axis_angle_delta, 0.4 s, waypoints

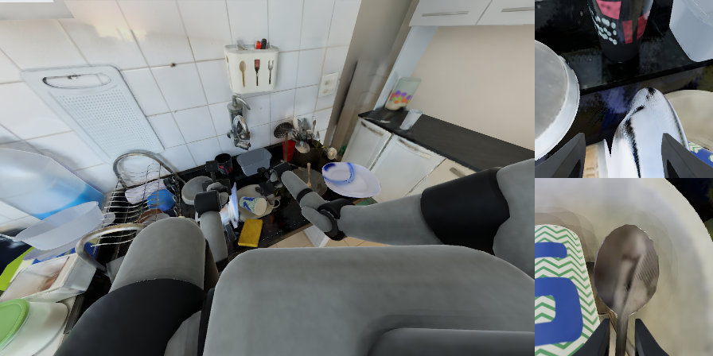R 566 103 -23, 20 48 -85, 59 -75 -28, 15. L 503 276 127, 81 12 -57, 15 -99 1, 45. Base. Camera 62 59 609, 70 2 -72, -1 -100 -4

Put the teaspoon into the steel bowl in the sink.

right position: 0.2 0.3 -1.2; gripper: 0.0
left position: 0.1 -0.1 0.0; rotation: -0.63 0.49 -0.59 1.0; gripper: 4.6
base: 0.0 0.0 0.0
